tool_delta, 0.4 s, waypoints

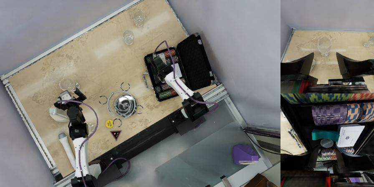R 150 1527 185, 3 98 17, 96 -8 27, 62. L -370 1354 80, -46 35 81, 86 -5 51, 87. Camera 1572, 1 100 6, 100 -1 0

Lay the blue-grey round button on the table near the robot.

R496499517497492499500 L500499500500500500501
